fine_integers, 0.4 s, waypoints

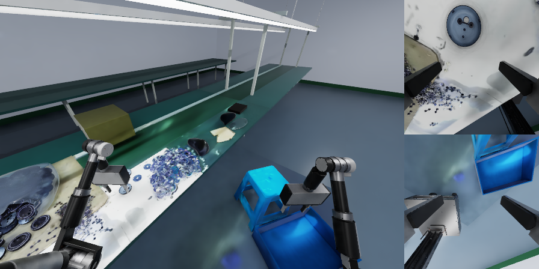R 452 -412 55, -2 -1 -100, 0 -100 1, 82. L 536 422 77, 1 1 -100, -1 -100 -1, 82. Base. Camera 138 -1 700, 82 0 -58, 0 -100 0
45242,-41161,5473,31361,63,-388,8171,53624,42161,7726,-31355,179,-103,8188,0,0,0

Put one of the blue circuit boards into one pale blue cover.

45255,-41161,5472,31361,63,-364,8171,53619,42144,7723,-31361,188,-100,8079,2008,-12,-375
